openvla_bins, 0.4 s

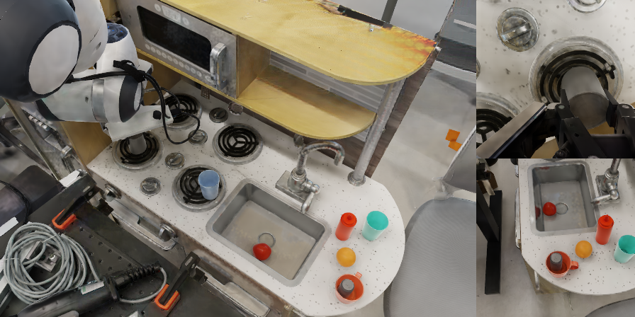R -254 -53 1040, -6 52 85, -90 34 -27, 38. Camera 896, 0 -58 -82

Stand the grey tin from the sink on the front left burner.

128 128 128 128 127 129 178
